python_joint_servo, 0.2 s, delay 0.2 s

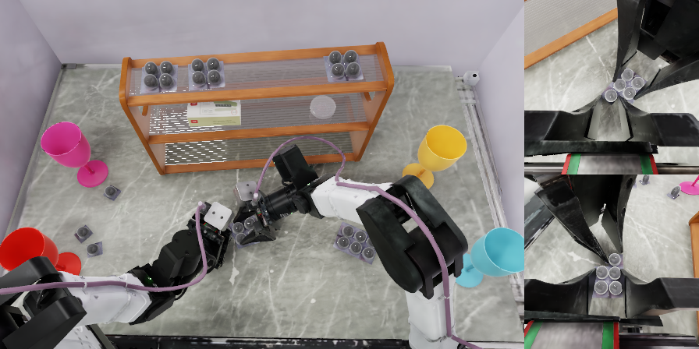R joints 35 123 67 -2 -66 -54, 266 51 26, -34 87 -35, 93 35 -2, 50. L joints -45 89 15 44 -15 -7, 259 92 26, 77 -43 -48, -49 -87 -1, 35. Camera -4 -7 852, 44 1 -90, 2 -100 -1
right.servo_j([0.607, 2.140, 1.166, -0.043, -1.149, -0.949])
right.gripper.move(0.050)
left.servo_j([-0.794, 1.557, 0.269, 0.768, -0.254, -0.114])
left.gripper.move(0.035)

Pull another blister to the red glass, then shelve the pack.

right.servo_j([0.608, 2.140, 1.166, -0.048, -1.149, -0.949])
right.gripper.move(0.044)
left.servo_j([-0.802, 1.577, 0.279, 0.786, -0.262, -0.115])
